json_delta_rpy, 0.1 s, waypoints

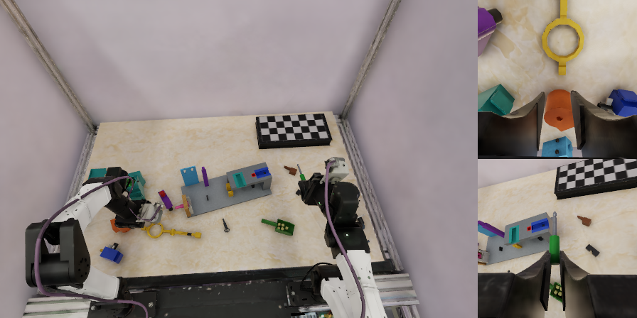R 281 -271 227, 94 18 -30, 9 -95 -31, 13. L 259 294 61, -4 -29 -96, -98 19 -2, 39. Camera -131 -43 983, 56 -3 -83, -6 -100 0

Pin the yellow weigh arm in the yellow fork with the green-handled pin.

{"right": {"position": {"x": 0.7, "y": -0.3, "z": 0.0}, "rotation": {"roll": -0.2, "pitch": -0.5, "yaw": -0.3}, "grip": 0.00}, "left": {"position": {"x": -5.2, "y": -1.2, "z": -1.2}, "rotation": {"roll": -0.1, "pitch": 1.4, "yaw": -0.3}}}
